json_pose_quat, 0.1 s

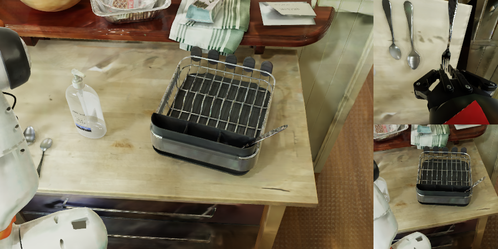R 359 530 54, -2 9 -100, -41 91 9, 23. Camera -130 -340 1050, 57 25 -78, 40 -92 0
{"arm": {"position": [0.359, 0.530, 0.054], "rotation": [0.002, 0.208, -0.977, -0.046], "gripper": 0.023}}

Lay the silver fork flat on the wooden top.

{"arm": {"position": [0.366, 0.533, 0.054], "rotation": [-0.016, 0.196, -0.979, -0.049], "gripper": 0.000}}
